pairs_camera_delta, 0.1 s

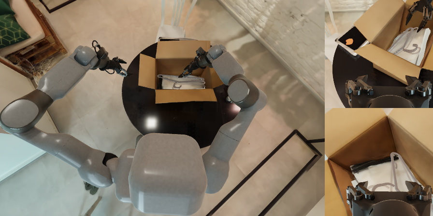R 136 -244 1102, -53 17 83, 52 -72 47, 89. L -203 -243 965, 54 -7 84, 51 82 -26, 89. Camera 1251, 0 -30 -95

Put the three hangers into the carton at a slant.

R: position x=+41 y=+6 z=-46 rotation rx=+5.6 ry=-1.1 rz=-2.8 grip=+1 | L: position x=+0 y=+0 z=+0 rotation rx=+0.0 ry=-0.1 rz=+0.0 grip=+1
